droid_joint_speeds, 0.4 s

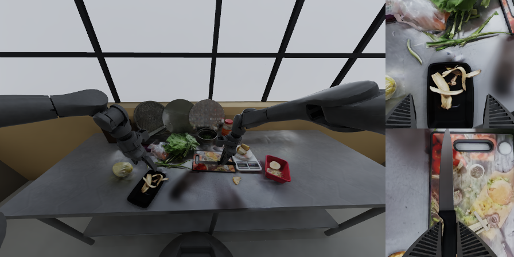R joints 50 -36 -132 -80 48 -25 45, 567 -188 60, 2 17 -99, 100 -5 1, 24. L joints -60 75 118 -114 -134 64 43, 448 286 169, 15 -6 -99, -35 -94 0, 119. Base. Camera 53 24 673, 84 0 -54, 0 -100 0

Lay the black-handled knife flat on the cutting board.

[-0.06, 0.03, 0.01, 0.06, 0.00, 0.02, 0.00, 0.89, 0.00, 0.00, 0.00, 0.00, 0.00, 0.00, 0.00, 0.01, 0.000, 0.000, 0.000]
